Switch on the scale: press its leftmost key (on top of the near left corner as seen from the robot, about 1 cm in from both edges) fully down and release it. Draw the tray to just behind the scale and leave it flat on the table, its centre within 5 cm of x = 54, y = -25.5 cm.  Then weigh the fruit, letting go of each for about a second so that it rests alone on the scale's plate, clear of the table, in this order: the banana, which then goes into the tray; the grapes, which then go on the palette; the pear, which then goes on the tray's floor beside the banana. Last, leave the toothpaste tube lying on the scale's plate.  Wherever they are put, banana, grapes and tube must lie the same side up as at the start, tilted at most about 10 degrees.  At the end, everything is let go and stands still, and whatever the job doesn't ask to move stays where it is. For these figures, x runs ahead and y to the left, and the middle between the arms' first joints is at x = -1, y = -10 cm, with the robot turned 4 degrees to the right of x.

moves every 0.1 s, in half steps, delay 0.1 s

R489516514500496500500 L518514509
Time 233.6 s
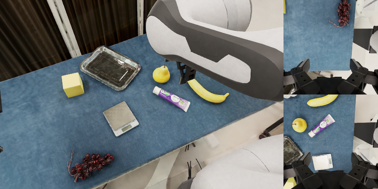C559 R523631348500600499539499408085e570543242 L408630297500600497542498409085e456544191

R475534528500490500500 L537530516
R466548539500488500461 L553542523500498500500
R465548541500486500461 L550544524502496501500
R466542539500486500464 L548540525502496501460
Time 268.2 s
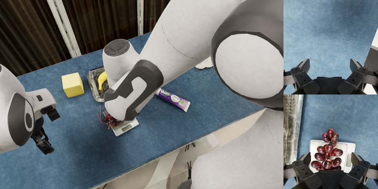C559 R483690348501600499559499419085e542542298 L420670308500600495560496420085e450537221

R497514505502502501460
R497508501502502501460
R498504499500500500460
R500502500500500500460
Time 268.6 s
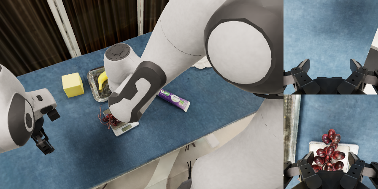C559 R482692348500600500558500418068e541543302 L420670308500600495560496420085e450537221

R499502502500500500460
R500504500500500500460
R501478503500500500460
R503452504500500500460
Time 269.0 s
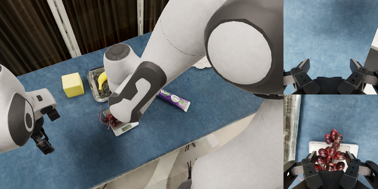C559 R482692348500600500558500419060e541543300 L420670308500600495560496420085e450537221

R509432509
R513432506
R508466502
R504492500
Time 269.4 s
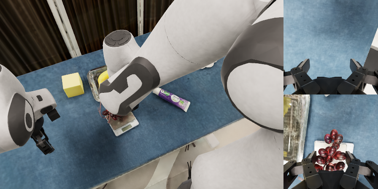C559 R484680350500600501558500419060e543539289 L420670308500600495560496420085e450537221

R499504497
hold
R499496502
hold
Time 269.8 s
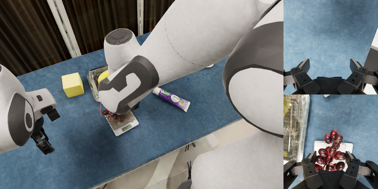C559 R484680350500600500558500418060e543539288 L420670308500600495560496420085e450537221

hold
hold
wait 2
R500470500
R500438500
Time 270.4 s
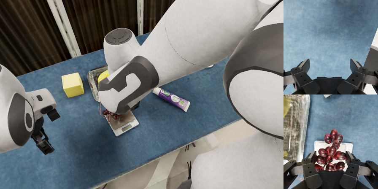C559 R484680350500600500558500419060e543539285 L420670308500600495560496420085e450537221

R512408512
R524406520
R541438535
R544464539
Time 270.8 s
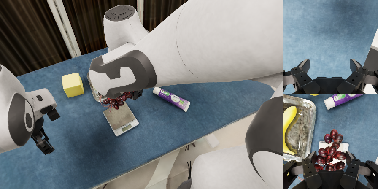C559 R489661355501600501558500419060e545537271 L420670308500600495560496420085e450537221

R546486542
R549488546
R550494548
R548502548
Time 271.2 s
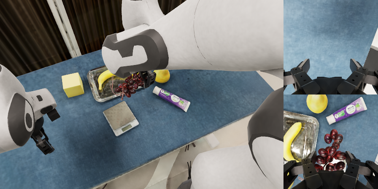C559 R500658364501600501558500418060e547537272 L420670308500600495560496420085e450537221

R546506547
R548506548
R550508548
R548508548
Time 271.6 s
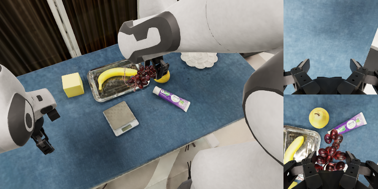C559 R509659372501600500558500418060e548537277 L420670308500600495560496420085e450537221

R549510550
R549508550
R548508548
R548508548
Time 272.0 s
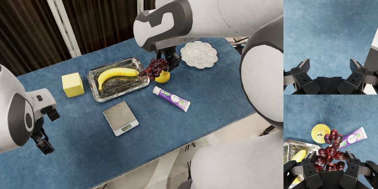C559 R522661383500600500558500418060e550537285 L420670308500600495560496420085e450537221

R547508549
R549508550
R549508550
R550508548
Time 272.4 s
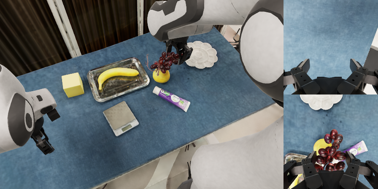C559 R531662391500600500558500418060e552539292 L420670308500600495560496420085e450537221

R548508548
R550510548
R550508548
R550508548
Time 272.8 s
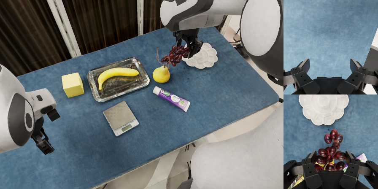C559 R543664402500600500558500418060e556541300 L420670308500600495560496420085e450537221

R550508548
R550508548
R550508548
R550510548
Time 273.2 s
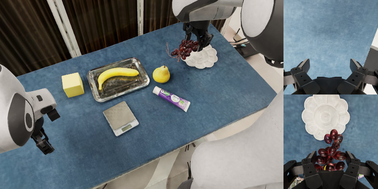C559 R554665412500600500558500418060e559544308 L420670308500600495560496420085e450537221

R550512548
R548512548
R549518546
R545526544
